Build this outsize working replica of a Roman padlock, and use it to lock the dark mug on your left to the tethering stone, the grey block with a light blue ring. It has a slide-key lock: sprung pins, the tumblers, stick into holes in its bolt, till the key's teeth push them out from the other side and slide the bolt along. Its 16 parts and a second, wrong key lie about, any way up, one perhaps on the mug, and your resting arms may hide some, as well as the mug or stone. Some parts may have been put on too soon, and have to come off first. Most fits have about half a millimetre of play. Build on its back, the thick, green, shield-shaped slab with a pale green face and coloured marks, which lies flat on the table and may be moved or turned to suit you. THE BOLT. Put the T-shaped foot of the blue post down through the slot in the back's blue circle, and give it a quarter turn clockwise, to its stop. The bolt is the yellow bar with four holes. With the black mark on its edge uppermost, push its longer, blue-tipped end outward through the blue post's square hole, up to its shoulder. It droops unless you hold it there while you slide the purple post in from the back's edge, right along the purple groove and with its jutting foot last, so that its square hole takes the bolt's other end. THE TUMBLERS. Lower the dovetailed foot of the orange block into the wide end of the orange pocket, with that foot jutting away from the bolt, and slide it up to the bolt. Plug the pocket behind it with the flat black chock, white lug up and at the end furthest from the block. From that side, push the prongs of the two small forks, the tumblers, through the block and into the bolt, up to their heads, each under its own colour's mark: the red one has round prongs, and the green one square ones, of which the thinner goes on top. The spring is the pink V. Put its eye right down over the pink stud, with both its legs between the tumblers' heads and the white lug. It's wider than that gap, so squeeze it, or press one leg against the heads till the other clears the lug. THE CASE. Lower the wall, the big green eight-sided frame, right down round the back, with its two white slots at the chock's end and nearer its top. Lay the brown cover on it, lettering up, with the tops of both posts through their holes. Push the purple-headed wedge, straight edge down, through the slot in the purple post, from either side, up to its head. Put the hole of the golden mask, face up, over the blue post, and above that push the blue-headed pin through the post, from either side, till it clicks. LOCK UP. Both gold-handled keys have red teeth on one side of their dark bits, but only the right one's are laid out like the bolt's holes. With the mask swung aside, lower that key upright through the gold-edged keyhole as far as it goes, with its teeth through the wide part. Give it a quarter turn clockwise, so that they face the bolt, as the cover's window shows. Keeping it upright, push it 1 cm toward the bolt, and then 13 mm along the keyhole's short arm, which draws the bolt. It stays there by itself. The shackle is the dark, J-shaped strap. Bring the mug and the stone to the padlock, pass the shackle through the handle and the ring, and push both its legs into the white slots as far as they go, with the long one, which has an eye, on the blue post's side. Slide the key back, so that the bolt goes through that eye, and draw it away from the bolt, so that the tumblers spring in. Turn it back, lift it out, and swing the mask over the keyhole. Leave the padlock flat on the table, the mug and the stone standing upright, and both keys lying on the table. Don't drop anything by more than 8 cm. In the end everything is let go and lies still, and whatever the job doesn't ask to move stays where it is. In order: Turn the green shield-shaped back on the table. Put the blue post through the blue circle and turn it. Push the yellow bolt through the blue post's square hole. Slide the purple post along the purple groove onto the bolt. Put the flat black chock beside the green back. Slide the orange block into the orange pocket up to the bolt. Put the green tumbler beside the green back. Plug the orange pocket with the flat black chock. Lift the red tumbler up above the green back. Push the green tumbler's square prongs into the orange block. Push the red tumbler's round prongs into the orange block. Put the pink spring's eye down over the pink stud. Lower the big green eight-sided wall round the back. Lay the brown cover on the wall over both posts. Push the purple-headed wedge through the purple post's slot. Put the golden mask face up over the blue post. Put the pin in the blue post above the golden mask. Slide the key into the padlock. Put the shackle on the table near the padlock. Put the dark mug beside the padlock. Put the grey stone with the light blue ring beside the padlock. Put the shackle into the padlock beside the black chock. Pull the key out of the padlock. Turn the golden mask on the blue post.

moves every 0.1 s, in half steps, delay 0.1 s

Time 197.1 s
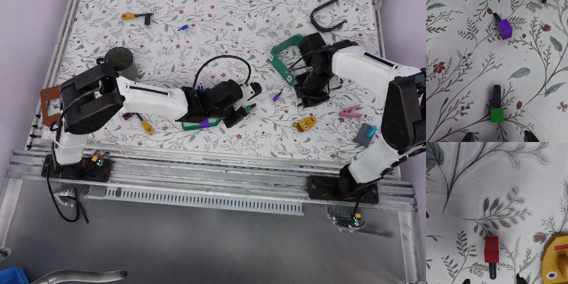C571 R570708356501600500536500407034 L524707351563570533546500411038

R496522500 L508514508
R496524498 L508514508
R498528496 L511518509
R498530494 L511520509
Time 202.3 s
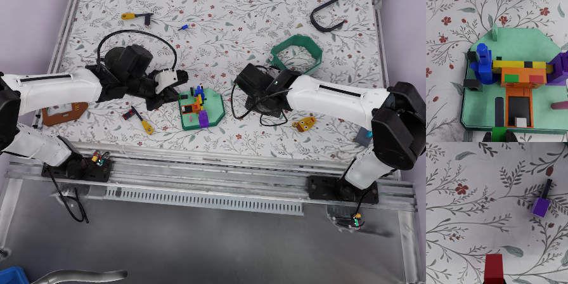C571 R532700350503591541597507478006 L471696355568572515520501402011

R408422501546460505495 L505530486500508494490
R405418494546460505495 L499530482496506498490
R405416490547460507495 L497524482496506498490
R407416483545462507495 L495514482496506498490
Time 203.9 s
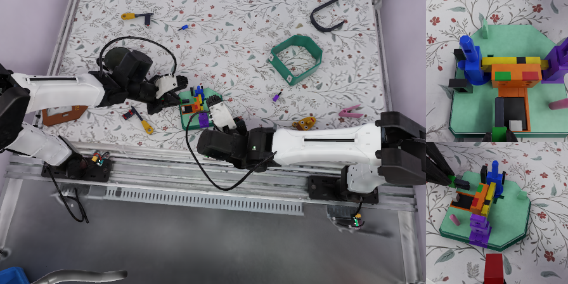C571 R501686328472568568590494543006 L472700353570570512517500402011

R464428496517496523495
R466428496517498521495
R468428498515498523495
R468430498515498521495
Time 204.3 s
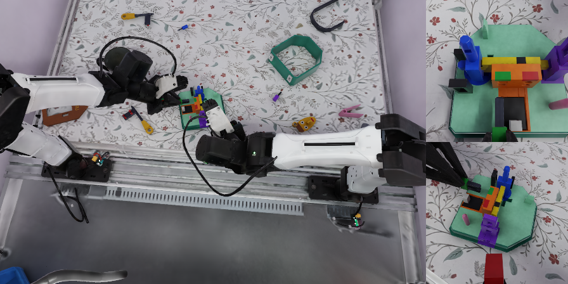C571 R499685326469566569588493546006 L472700353570570512517500402011

R470432500513498521495
R474434504511500521495
R476436507511502521495
R479438509509504521495
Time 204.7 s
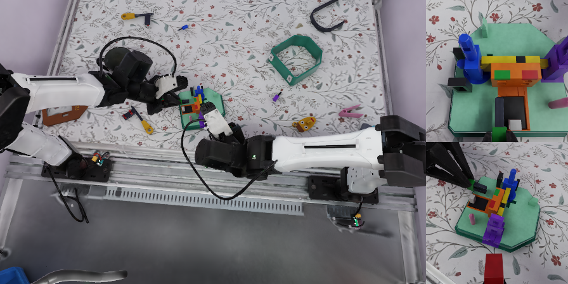C571 R498684325468565569587492548006 L471700353570571512517500402011

R479438509509504521495
R478438507509504521495
R478444507507504522495
R486462505505502516495
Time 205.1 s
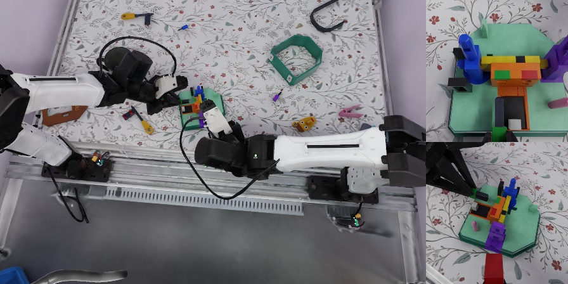C571 R496678326464560571588496547006 L471700353570570512517500402011

R494484502502502508495
hold
R502510500
R502510498
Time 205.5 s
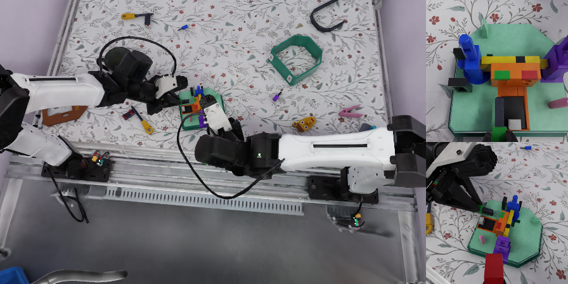C571 R495675326462557573589499546006 L471700353570570512517500402011

R500510498
R502510498
R502510498
R502510500
R502510500
R502510500
R502510500
R502510500
R502510500
R502510500
R502508500
R502508500
R502508500
R502506500
R502506500
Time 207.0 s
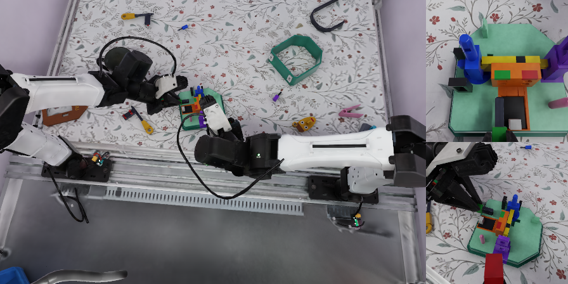C571 R495676326463558573588499547006 L471700353570570513517500402011

R502504500
R502504500
L504502500500500498490
L508506500500500496490
L512508499502500494490
L516512499502500492490
L516518495500500492490
L514526491498500494490
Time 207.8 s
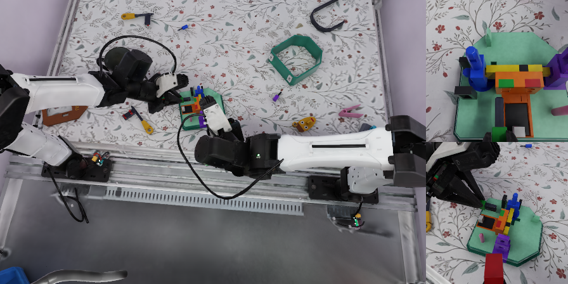C571 R495676326463558572588499547006 L474699354573567515517503402011

L507528488
L503524490
L501522490
L499522490
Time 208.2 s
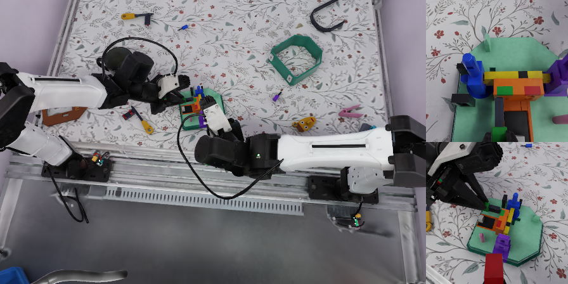C571 R495676326463558572588499547006 L475699354574566515517503402011

L497524488494500500490
L497526488494500502490
L497522488494500502490
L500512492
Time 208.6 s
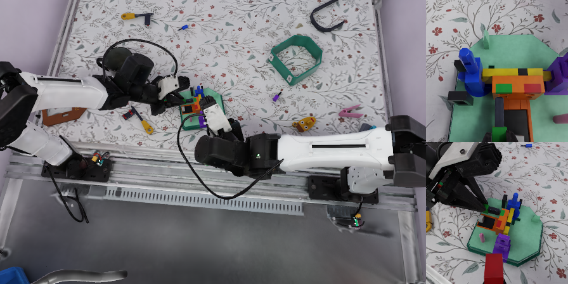C571 R495676326463558572588499547006 L474702353573567514518501402011

hold
hold
hold
hold
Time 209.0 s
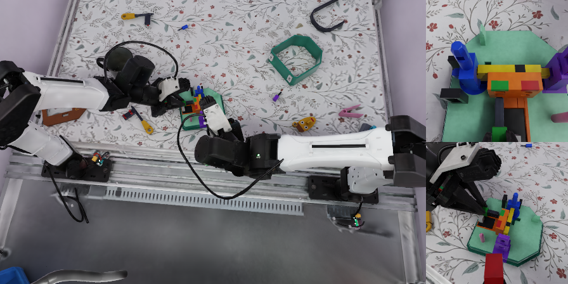C571 R495676326463558572588499547006 L474702353573566514518501402011

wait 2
L500500500498500504490
L500502500496500508490
L500500500496500508490
L502498502498500508490
L504494506
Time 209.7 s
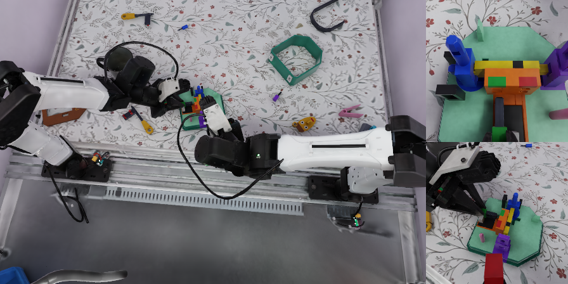C571 R495676326463558572588499547006 L474703352572568513518500402011

L506494506
L506494508
L508494508
L506496506
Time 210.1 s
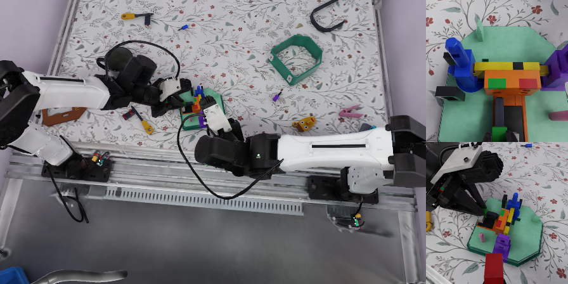C571 R495676326463558572588499547006 L475703353571569512518499402011

L504498504
L502500504
L504498506
L504498506
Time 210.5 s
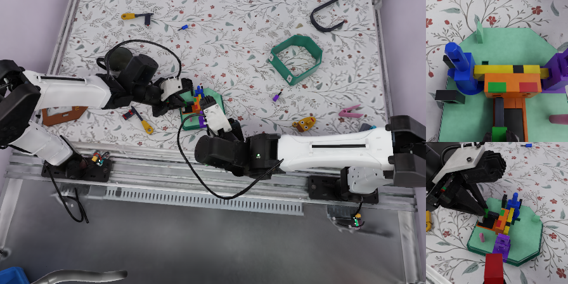C571 R495676326463558572588499547006 L475703352570570512518499402011

L506496506
L506496506
L506496506
L506496506
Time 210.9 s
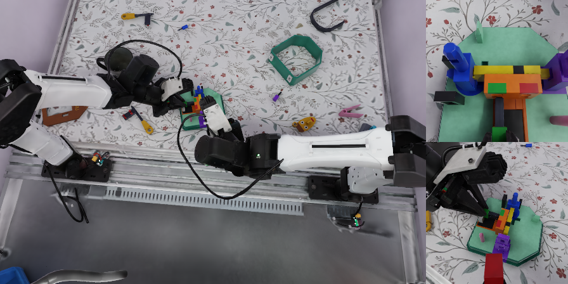C571 R495676326463558572588499547006 L475703352570570512518500402011

L504494506
L504494506
L502496506
L502496504
L502496504
L502496504
L502496504
L502496504
L502496504
L502496504
L502496504
L502496504
L502496504
L502496504
L502496502
L504496502
L504496502
L502496504
L502496502
L502496502
L504496502
L502496502
L502496502
L502496502
L502498504502498496490
L500498504502498494490
L500496504502498494490
L502494502
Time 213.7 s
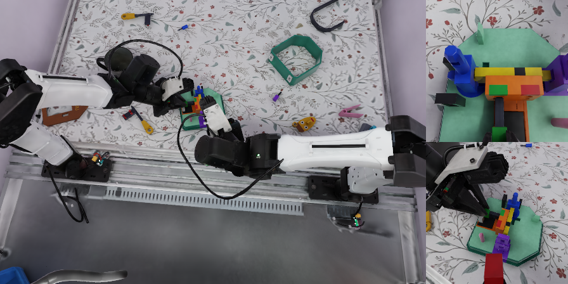C571 R495676326463558572588499547006 L476703353570570512518500402011

L502492502
L502492502
L502492504
L502490508
L502490508
L502490508
L504492500
L504496494
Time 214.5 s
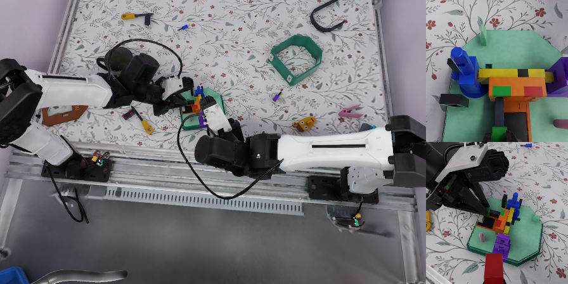C571 R495676326463558572588499547006 L476703353571570513518500402011

L504496496
L504496496
L502496498
L502496498
L502496498
L502496498
L502496498
hold
L498500500
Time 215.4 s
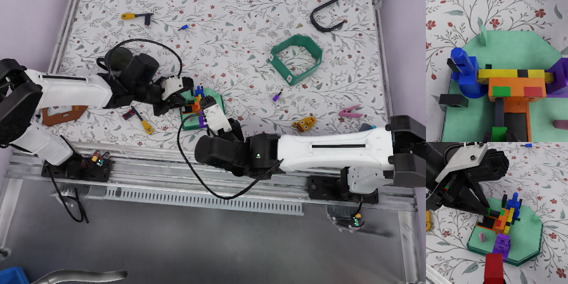C571 R495676326463558572588499547006 L476702353571569513519499402011

L494502500
L494504500502498496490
L498506494502496492490
L496506496502500494490
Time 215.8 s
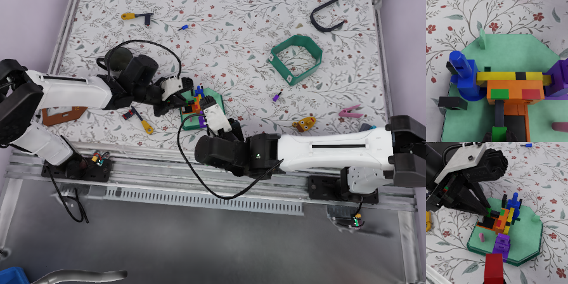C571 R495676326463558572588499547006 L476702353573566514519500402011

L494504500500506498490
L492502504498510504490
L494502502497512510490
L496502498497508514490
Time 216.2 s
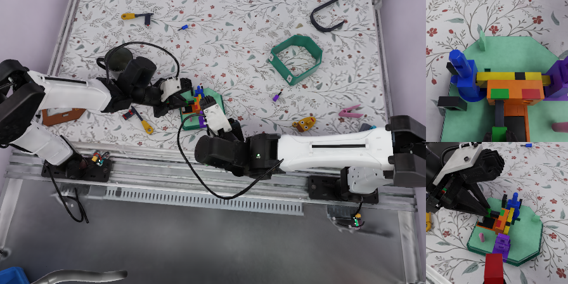C571 R495676326463558572588499547006 L476703353575565514517501402010

L498500496495504518490
L498502494495498516490
L496502494497492514490
L494502496498490506490
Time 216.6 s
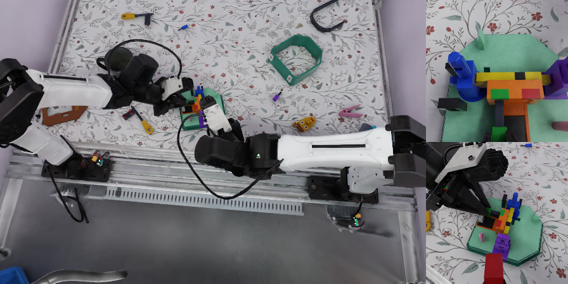C571 R495676326463558572588499547006 L476702353572568513517501401011

L492504496498488500490
L488504499498494500490
L486504503500502502490
L490504501
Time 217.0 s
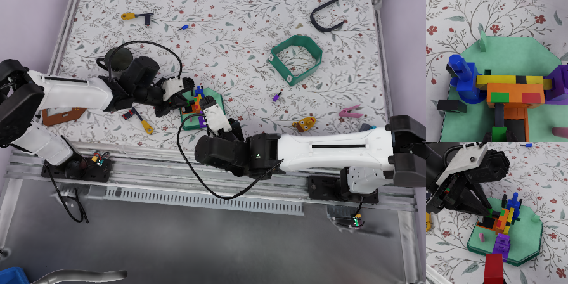C571 R495676326463558572588499547006 L477702353573567515520500402011

L494504496498506504490
L496504496498506504490
L496504496498504504490
L498504496498504504490
L500504496498504504490
L504502498498504504490
L508502498498504504490
L512502499498504504490
L514502503
L518502505
